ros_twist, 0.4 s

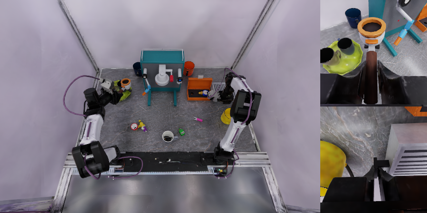R 379 -427 44, -1 -1 -100, 100 1 -1, 7. L 351 286 205, 83 -49 -27, -50 -86 4, 22. Camera -171 29 951, 50 1 -87, 0 -100 -1

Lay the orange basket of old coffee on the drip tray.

right_twist: {linear: {x: -0.002, y: 0.002, z: 0.009}, angular: {x: 0.00, y: 0.00, z: 0.00}}
right_gripper: {position: 0.030}
left_twist: {linear: {x: 0.000, y: 0.000, z: 0.000}, angular: {x: 0.00, y: 0.00, z: 0.00}}
left_gripper: {position: 0.000}
